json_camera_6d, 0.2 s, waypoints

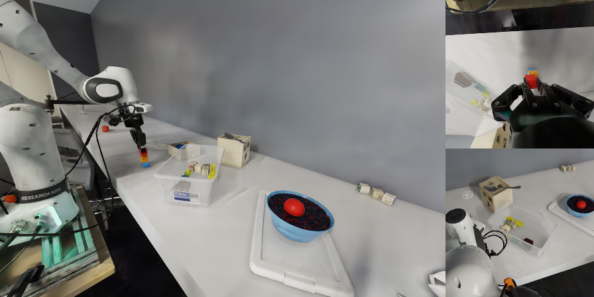R -375 5 788, 8 92 38, -67 -23 70, 29. Camera 370, 5 -95 -32
{"arm": {"position": [-0.375, 0.005, 0.788], "rotation": [-0.734, 0.313, -0.603, -0.674, -0.229, 0.702], "gripper": 0.029}}

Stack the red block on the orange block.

{"arm": {"position": [-0.379, 0.003, 0.805], "rotation": [-0.718, 0.330, -0.612, -0.693, -0.260, 0.673], "gripper": 0.000}}
